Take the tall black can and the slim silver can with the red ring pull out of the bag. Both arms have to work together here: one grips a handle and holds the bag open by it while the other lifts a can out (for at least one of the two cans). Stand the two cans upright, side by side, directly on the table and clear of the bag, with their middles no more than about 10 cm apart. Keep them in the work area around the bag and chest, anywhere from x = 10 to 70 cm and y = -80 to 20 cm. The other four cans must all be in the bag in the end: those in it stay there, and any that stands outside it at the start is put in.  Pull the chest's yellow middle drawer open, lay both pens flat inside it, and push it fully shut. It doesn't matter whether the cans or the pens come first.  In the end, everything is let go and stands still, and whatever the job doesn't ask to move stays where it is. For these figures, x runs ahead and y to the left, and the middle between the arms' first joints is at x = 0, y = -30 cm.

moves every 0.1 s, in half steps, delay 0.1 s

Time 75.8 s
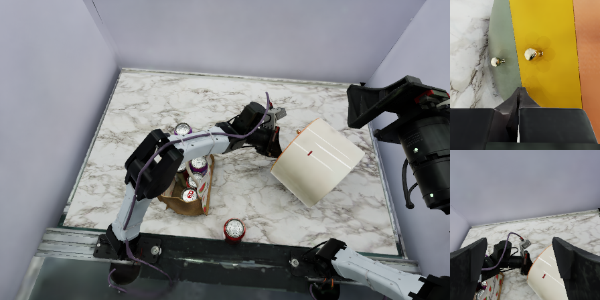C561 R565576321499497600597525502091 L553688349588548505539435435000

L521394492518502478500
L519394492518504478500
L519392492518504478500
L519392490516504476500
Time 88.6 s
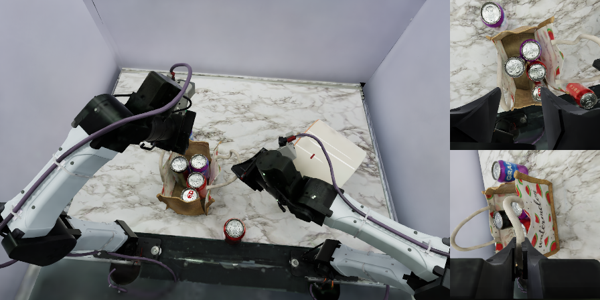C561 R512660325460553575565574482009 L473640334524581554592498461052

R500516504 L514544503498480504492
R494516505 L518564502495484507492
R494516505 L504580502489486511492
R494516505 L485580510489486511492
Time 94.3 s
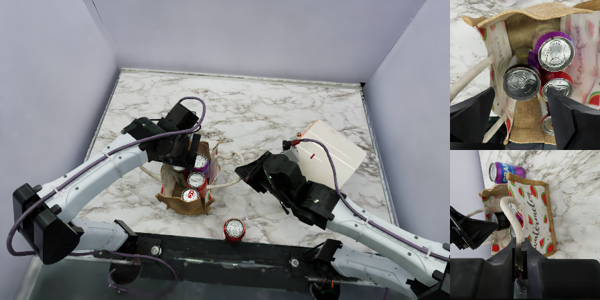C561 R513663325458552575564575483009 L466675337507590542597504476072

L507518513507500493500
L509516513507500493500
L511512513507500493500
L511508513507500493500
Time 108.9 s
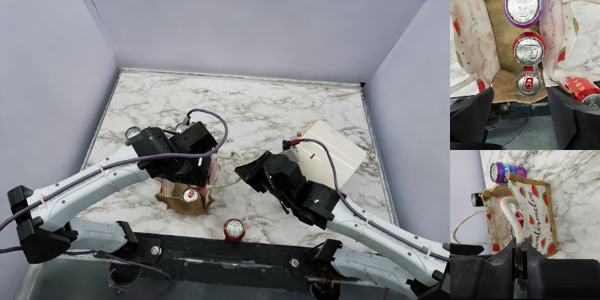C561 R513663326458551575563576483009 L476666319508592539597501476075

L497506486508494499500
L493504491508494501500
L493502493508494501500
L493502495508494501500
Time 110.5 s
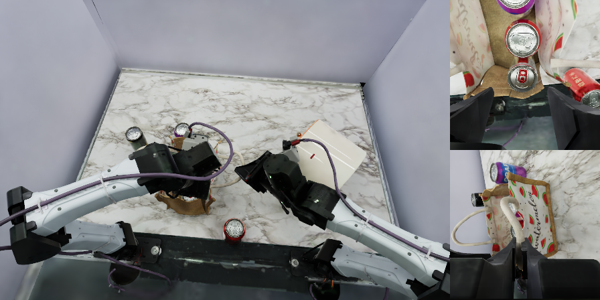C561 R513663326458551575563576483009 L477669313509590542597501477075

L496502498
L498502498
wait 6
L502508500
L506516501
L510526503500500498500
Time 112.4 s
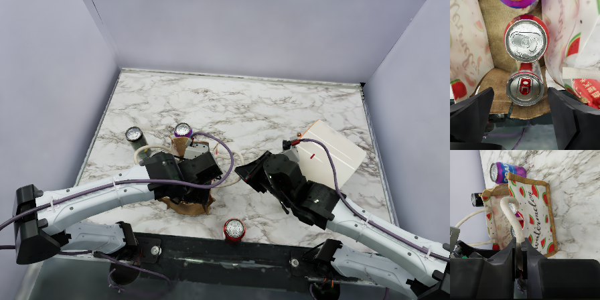C561 R513663326458551575563576483009 L475680313505591541597505477075

L512512501501500492500
L510512499501500494500
L512508501501500494500
L512504501501500492500
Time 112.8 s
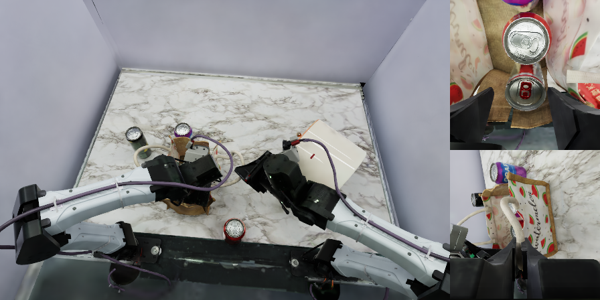C561 R513663326458551575563576483009 L475683312505591541597505477075

L514500503503500492500
L512498501501500492500
L512496501501500492500
L512496501501500494460
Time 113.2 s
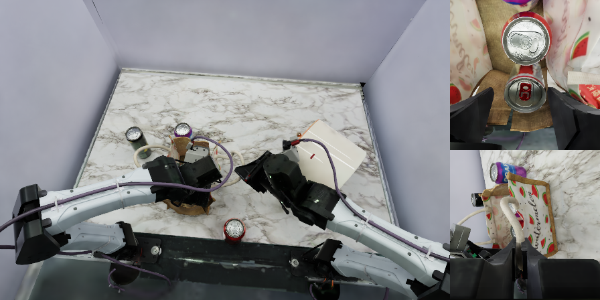C561 R513663326458551575563576483009 L475683312505591541597505477075

L512496501501500494460
L510496501501500494460
L508498501502500496460
L508498501502500496460
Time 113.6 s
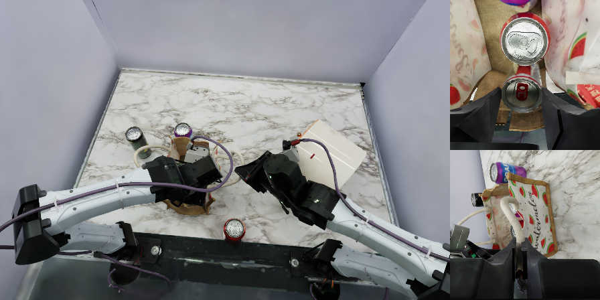C561 R513663326458551575563576483009 L476683312506591541597504477053

L508498501502500496460
L508498501
L506498501
L506498501
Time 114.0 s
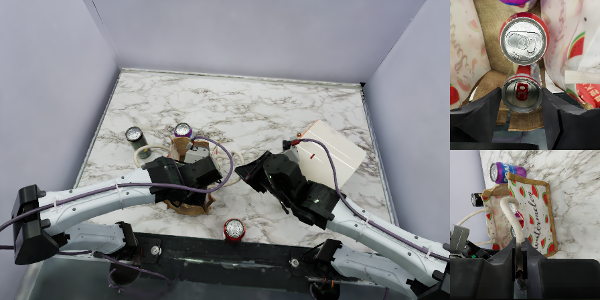C561 R513663326458551575563576483009 L476683312506591542597504477053

L504498502
L504498502
L502498502
hold
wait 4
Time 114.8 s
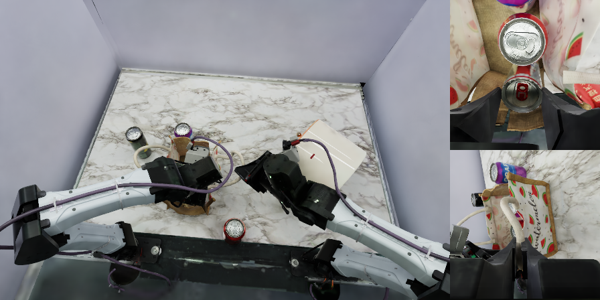C561 R513663326458551575563576483009 L476683312507591542597503477053

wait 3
L492478499498500504490
L483458496497500506490
L481426496497500506490
L478400496497500508490
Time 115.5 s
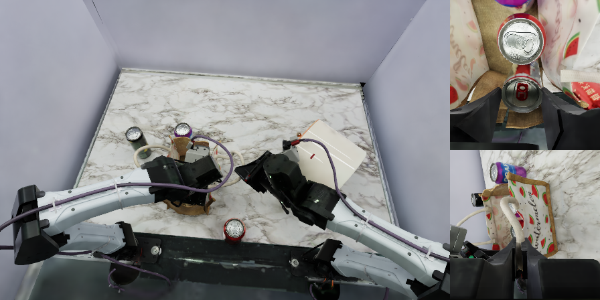C561 R513663326458551575563576483009 L477681312508591542597502477053

L476390496497502508490
L470394497495502511490
L464404506491504513490
L461410514489506515490
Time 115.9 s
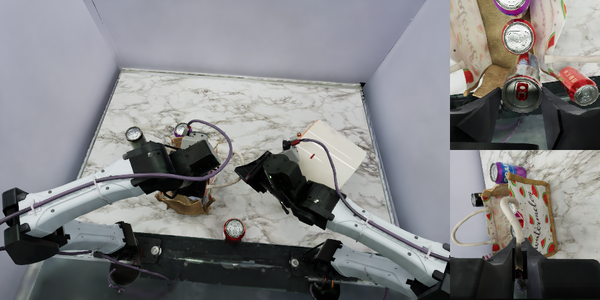C561 R513663326458551575563576483009 L478664313512590543597498477053

L464410544491508509490
L469408569492510503490
L473416593496508498490
L478424603495510494490
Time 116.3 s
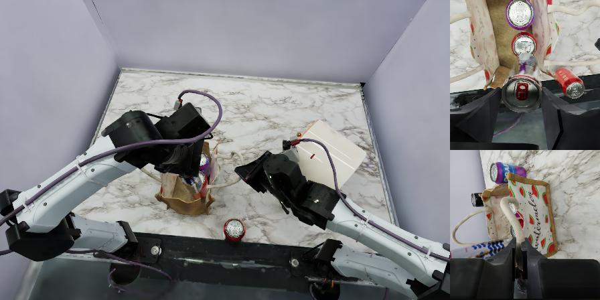C561 R513663326458551575563576483009 L475648322514589543598495479053

L483446590495514494490
L486458578495516494490
L489466567495516494490
L494476541494514497490
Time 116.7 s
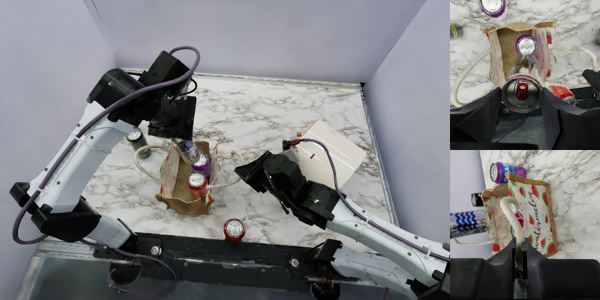C561 R513663326458551575563576483009 L473638339518587545597490480053

L487484546496512496490
L479490552498512498490
L469488567500510498490
L477490555502508498490
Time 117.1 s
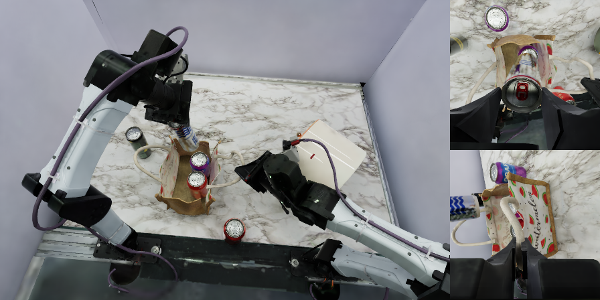C561 R513663326458551575563576483009 L470635349521587545597488478053

L473498553500510500490
L469506549498512502490
L458506565500510502490
L463508552500508502490
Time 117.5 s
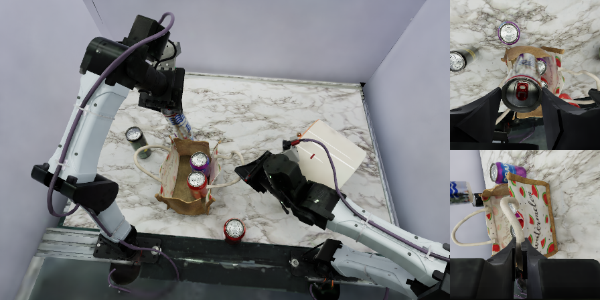C561 R513663326458551575563576483009 L465635358520586546597489478053

L461514548498508502490
L461514550498510502490
L454516561498510502490
L463514550498508502490
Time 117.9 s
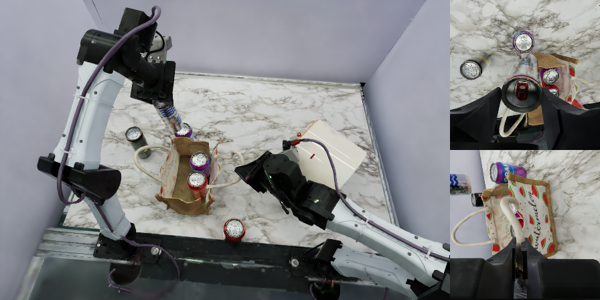C561 R513663326458551575563576483009 L457637366517587546597492479053

L460526544496510504490
L460528540494510505490
L449530551497510506490
L458524544498508504490
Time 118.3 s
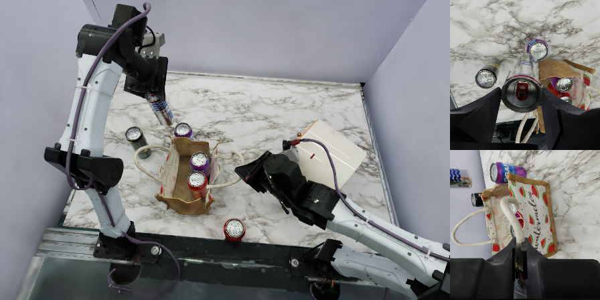C561 R513663326458551575563576483009 L450641374514588545598495479053

L458532546498508504490
L461530548500508504490
L454534561502508504490
L461532554502508504490
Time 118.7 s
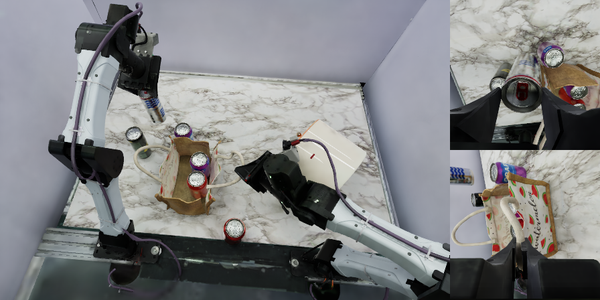C561 R513663326458551575563576483009 L443645380511589543598498479053

L463538556506506501490
L465540554508508501490
L462548558510506503490
L468530545510506501490
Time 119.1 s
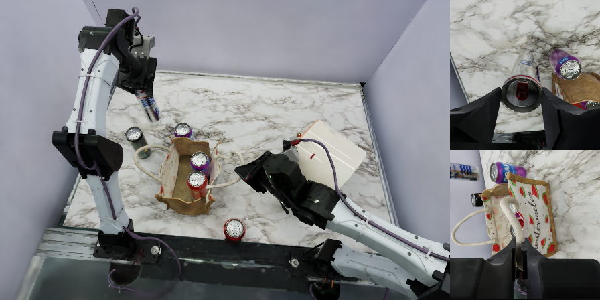C561 R513663326458551575563576483009 L436654388508590542598501478053

L475540531510504499490
L483554514506504499490
L488564501
L489548495506504497490
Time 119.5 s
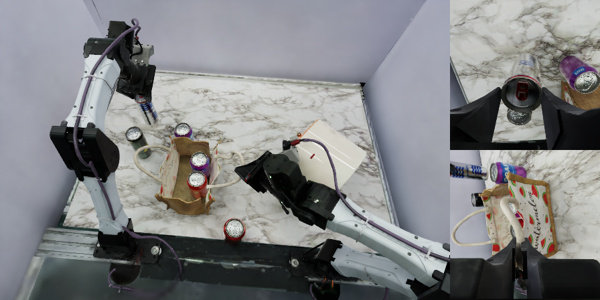C561 R513663326458551575563576483009 L433666390507591540598502479053

L490524501514504497490
L492508503516504496490
L494490505516504496490
L496492504514504497490
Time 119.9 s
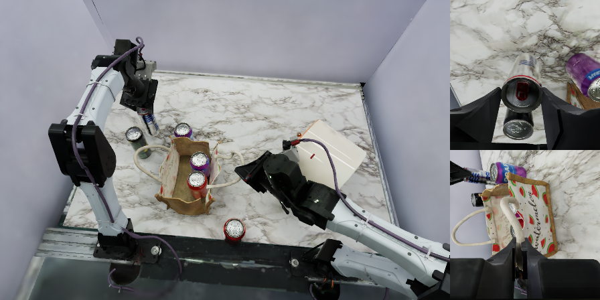C561 R513663326458551575563576483009 L432676388507592538598502479053

L496494500510504497490
L495500494508504497490
L495498492506504497490
L495494494506504497490
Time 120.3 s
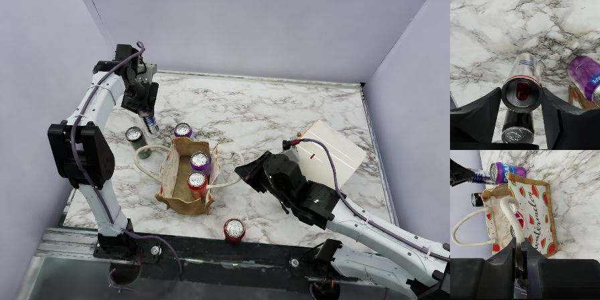C561 R513663326458551575563576483009 L432680387507592539598502479053

L495490494506504497490
L496490496506504497490
L495492492506504495490
L495488494506504495490
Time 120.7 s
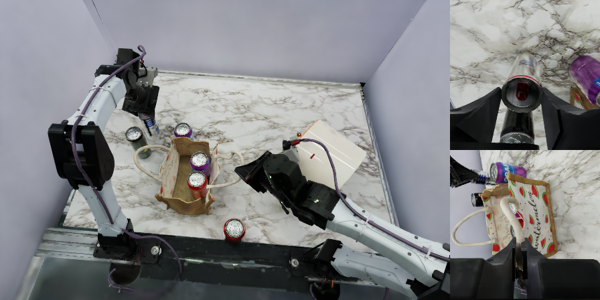C561 R513663326458551575563576483009 L432682387507592538598502478053

L495482494506504497490
L496478498506504497490
L498478496506504495490
L498478496506504495490
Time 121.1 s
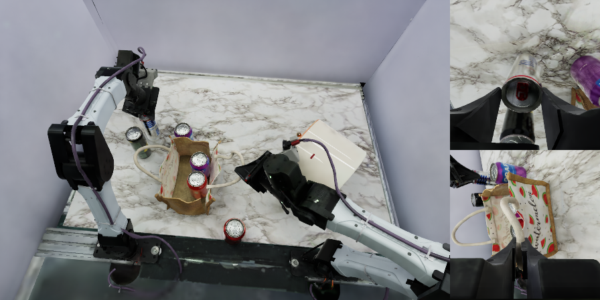C561 R513663326458551575563576483009 L431683387507592539598502479053

L498478496506504495490
L498480496504502498490
L500486498
L502494498
